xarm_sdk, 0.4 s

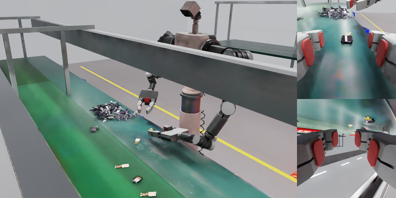R 295 -192 88, 61 75 -25, -78 62 -1, 46. L 308 51 40, 7 -96 -28, -100 -6 -3, 106. Base. Camera 1095 1452 855, -43 -84 -34, -89 46 0
right.set_servo_cartesian([295.0, -192.4, 88.0, -178.1, 75.4, -126.8])
right.set_gripper_position(365)
left.set_servo_cartesian([307.7, 51.0, 39.6, -174.7, -73.7, -91.4])
left.set_gripper_position(850)
base.move(0.0, 0.0, 0.0)

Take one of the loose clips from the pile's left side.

right.set_servo_cartesian([292.4, -210.6, 86.0, -179.5, 75.7, -132.7])
left.set_servo_cartesian([307.6, 50.7, 39.6, -174.8, -73.7, -91.4])
left.set_gripper_position(847)
